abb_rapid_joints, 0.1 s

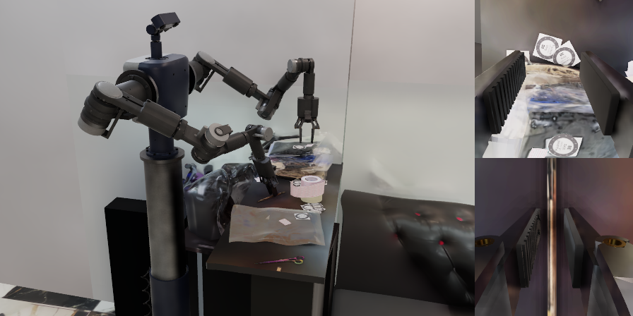R joints -33 112 16 -51 45 67 10, 428 199 25, 20 35 -91, 87 -50 0, 18. L joints -144 -73 131 -96 -52 123 23, 533 349 231, 0 0 -100, -96 -26 0, 43. Camera 944 -1676 892, -32 88 -34, 94 34 0
T_ROB_R: MoveAbsJ [-33.2,112.1,15.7,-51.4,44.9,67.3,9.8], vmax, fine, tool0;
T_ROB_R: g_MoveTo 18.3;
T_ROB_L: MoveAbsJ [-144.0,-73.3,131.2,-95.9,-52.2,123.4,22.7], vmax, fine, tool0;
T_ROB_L: g_MoveTo 42.6;

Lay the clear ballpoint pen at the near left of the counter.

T_ROB_R: MoveAbsJ [-32.3,111.9,16.2,-52.6,45.3,68.6,10.3], vmax, fine, tool0;
T_ROB_R: g_MoveTo 31.0;
T_ROB_L: MoveAbsJ [-144.1,-73.5,131.2,-95.8,-52.3,123.3,23.0], vmax, fine, tool0;
T_ROB_L: g_MoveTo 44.2;
